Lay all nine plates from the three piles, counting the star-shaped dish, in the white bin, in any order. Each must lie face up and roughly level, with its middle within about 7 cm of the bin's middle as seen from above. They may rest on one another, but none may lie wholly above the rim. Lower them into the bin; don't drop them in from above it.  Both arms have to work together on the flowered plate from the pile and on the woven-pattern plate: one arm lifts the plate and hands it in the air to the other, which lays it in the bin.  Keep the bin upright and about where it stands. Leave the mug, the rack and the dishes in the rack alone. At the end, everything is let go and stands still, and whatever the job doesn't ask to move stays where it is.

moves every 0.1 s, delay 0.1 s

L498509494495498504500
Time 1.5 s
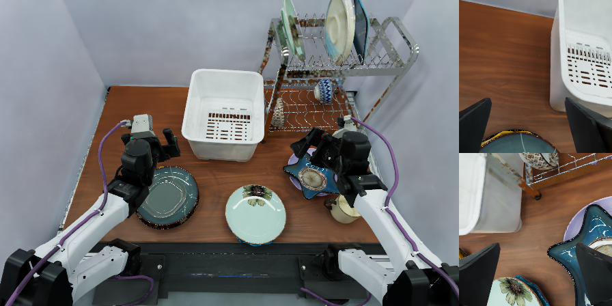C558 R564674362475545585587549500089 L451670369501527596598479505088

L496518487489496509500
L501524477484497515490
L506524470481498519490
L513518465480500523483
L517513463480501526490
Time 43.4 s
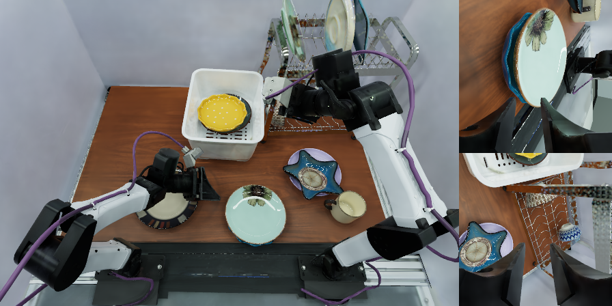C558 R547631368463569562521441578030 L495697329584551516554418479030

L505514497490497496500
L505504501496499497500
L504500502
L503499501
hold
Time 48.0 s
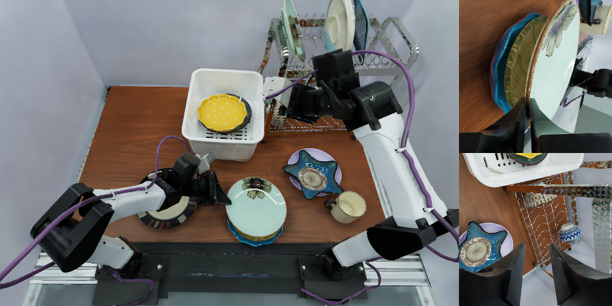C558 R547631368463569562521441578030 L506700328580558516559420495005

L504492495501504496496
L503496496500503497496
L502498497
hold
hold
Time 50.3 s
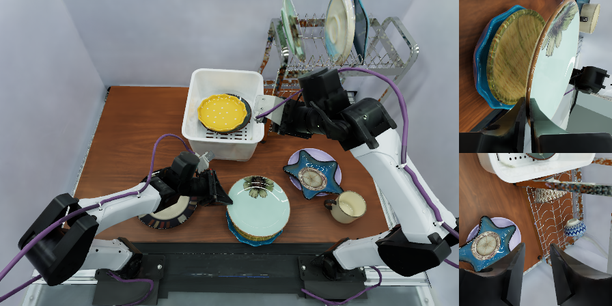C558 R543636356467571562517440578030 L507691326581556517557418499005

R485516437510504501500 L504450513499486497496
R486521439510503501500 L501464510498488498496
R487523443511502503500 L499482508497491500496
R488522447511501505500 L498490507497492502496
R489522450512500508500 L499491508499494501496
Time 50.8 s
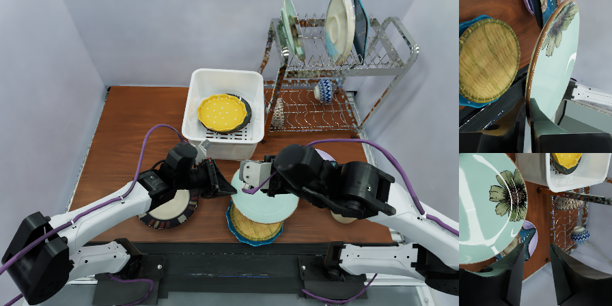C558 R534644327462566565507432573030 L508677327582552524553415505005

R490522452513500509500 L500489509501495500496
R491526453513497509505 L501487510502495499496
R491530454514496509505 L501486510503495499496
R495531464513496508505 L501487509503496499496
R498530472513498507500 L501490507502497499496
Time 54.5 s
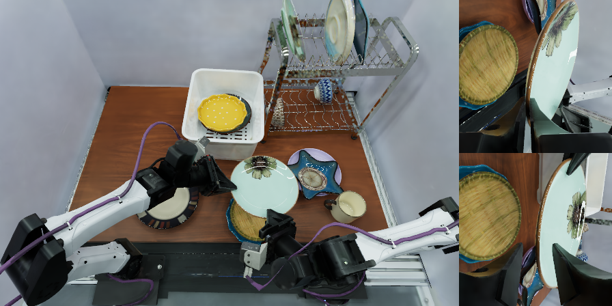C558 R530673306445545570502417555036 L508674330580553528553416508005

R492501498497497502464
R492501498497497502464
R493501498497498502476
R494502498497498502500
R494502497497498502500
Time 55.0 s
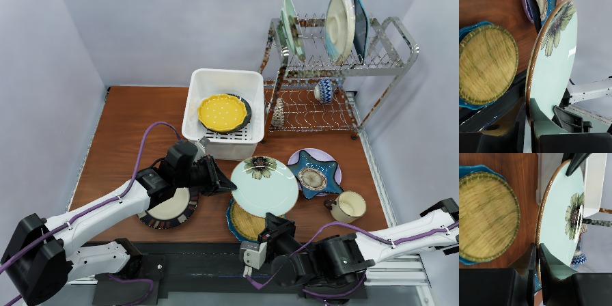C558 R529673307444545570501416554005 L508674330580553528553416508005

R494502497497498502500
R494502497497498502496
R495502497497498502496
R495501497498498502496 L500500499500501500540
R496501497 L501500498501501500540
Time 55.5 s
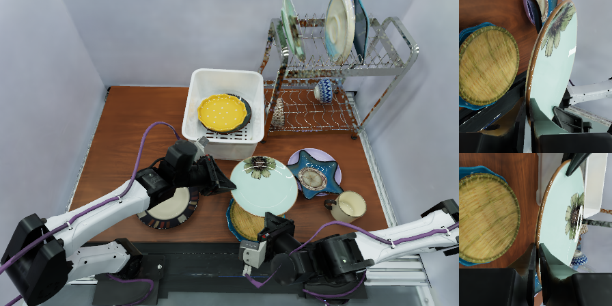C558 R529673307444545570501416555005 L508675330579554529554416509005

R497500497 L501500498500501500540
R500495500 L497505500499499502509
R500494500 L496506501499499503505
R500494501 L496506501499498503500
R500494501 L496506501499498503500
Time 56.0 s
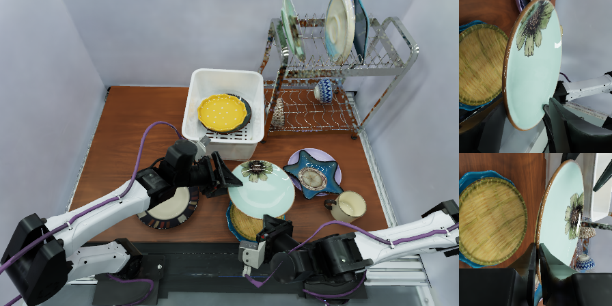C558 R528676306442547567501419559005 L509673329582551527551414506050

R500494501 L496507501499498503500
R501494502 L496506501499498503500
R501495502 L496506501499499503500
R501495503 L488503497498500503500
R501495504 L480500493497502504500
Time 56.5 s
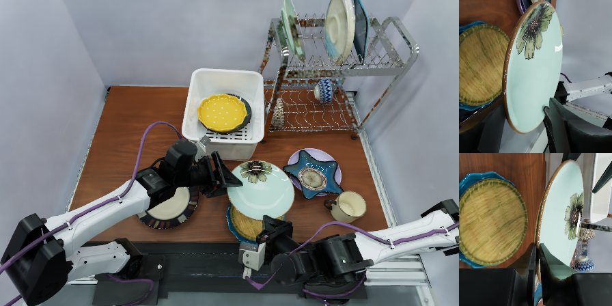C558 R528675305442547566500419558005 L509673329582551528551414506051

R502495504502503501496 L471494498499500504500
R502495504501503501496 L466491503500499505500
R502489513503503497496 L474507503501498510493
R502483521504503494496 L483525500501498514493
R500468538504505493496 L496556490499500522487
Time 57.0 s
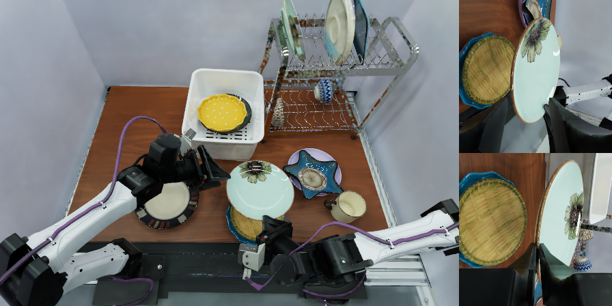C558 R528675306443547567499418557005 L500668333579551535553415505047

R497458549502505493496 L503580483498501528492
R487453555500501494496 L506596477496502531487
R477453556498496495496 L503599476496501531493
R463459553496487497496 L499578483498500524491
R451462551495481501496 L497558489500500518500
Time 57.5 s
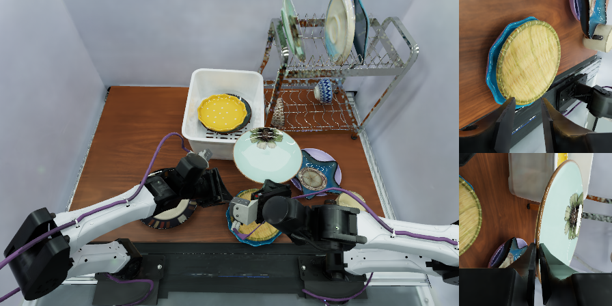C558 R529661326457548576502416554005 L504689326565569531572431502031

R444466552495475505496 L495536496500499511500
R439465553496472509496 L494524498500499508500
R439467558498471512496 L492517497499499506500
R441466562500472514496 L492517495498499506500
R447468567503474515496 L491517494497500506500
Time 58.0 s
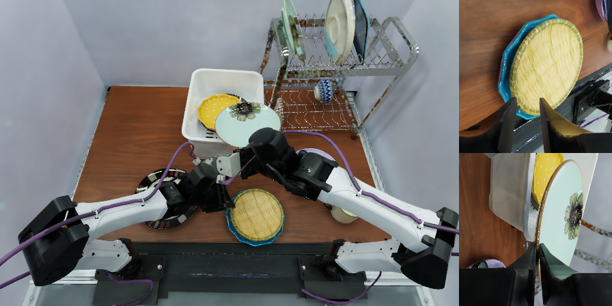C558 R516655353451559564489423563005 L505699324557575533579439500027

R452469570505476516496 L491517493497500506500
R462472573507479516496 L492516494496500505500
R469473574509482515496 L493513494497500504500
R477472566510485515496 L495508496498500503500
R482470558511487514496 L497504497
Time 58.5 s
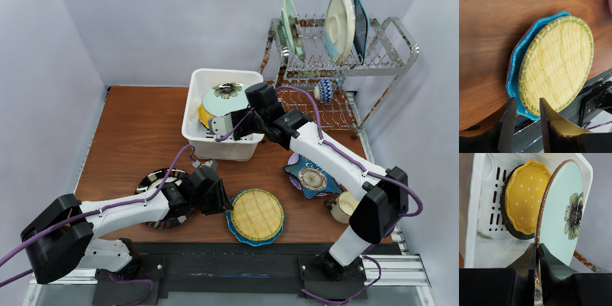C558 R509659383442561554483426565005 L504703323555578531582442502027

R484465541511489514496 L498501499
R484461529512489514496
R482458515511490514496
R481456508511490514496
R479456504510490514496
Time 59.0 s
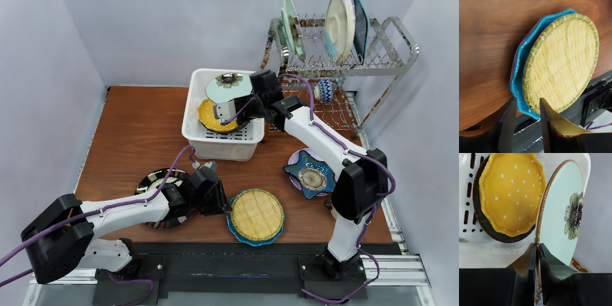C558 R511662397441560554483425564005 L503704323553579531582443502027

R480457504510491514496
R481458504510491513496
R481459504510491513496 L501498501
R482461504509492512496 L501498501
R485466503508493511496
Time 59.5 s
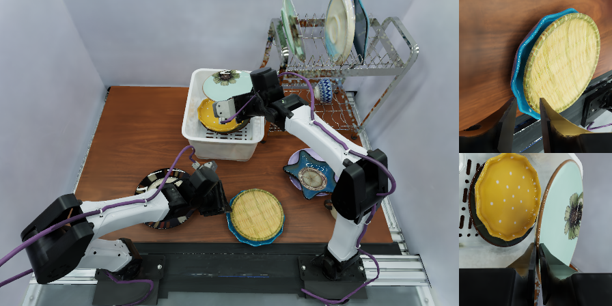C558 R509659397437556553484423562005 L503704322553579530583444502027

R489475501506495508496 L501498501
R493485499504496505496
R497492498502498503496
R500495497
R501497498
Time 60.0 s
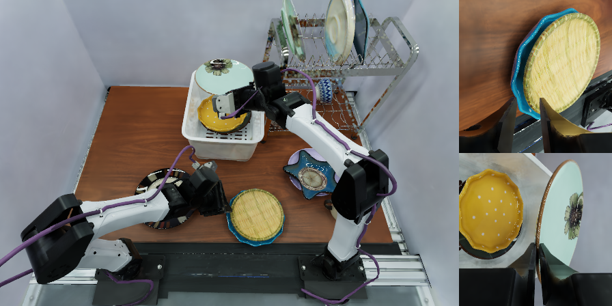C558 R505653399430547553487418556005 L503704322553579530583444502027

R503499498
R503500497
R503500497
R503500497
R503501498
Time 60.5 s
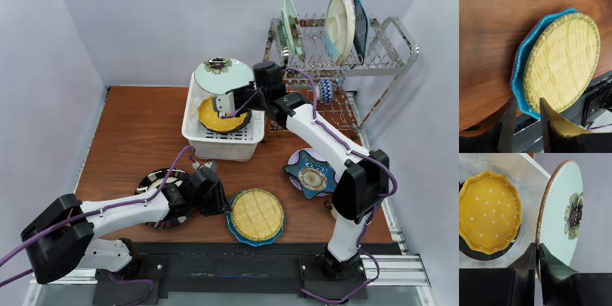C558 R505651399429546553487418555005 L503704322553579530583444502027

R502504499
R501506500
R501508500
R501506500
R501505501
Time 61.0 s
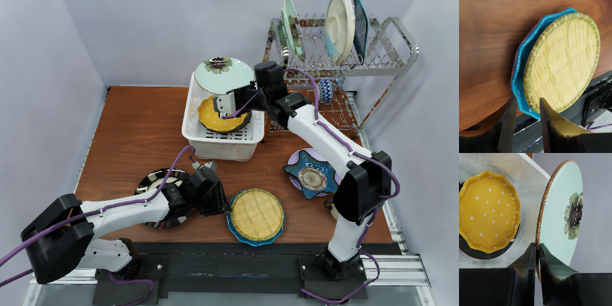C558 R505651398429546553487417555005 L503704322553579530583444502027

R500503501
hold
hold
hold
hold
